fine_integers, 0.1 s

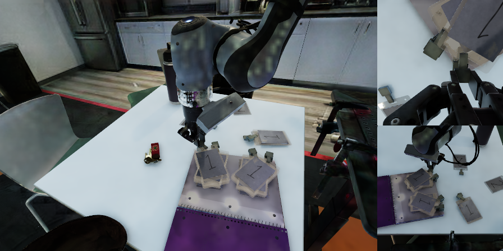R 580 143 68, 1 -11 -99, 42 90 -10, 20. Camera 403 541 467, 37 -70 -61, -91 -42 -7
57953,14291,6823,6660,30282,-1690,2036

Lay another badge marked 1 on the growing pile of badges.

56237,12898,9679,3867,30734,-1513,0
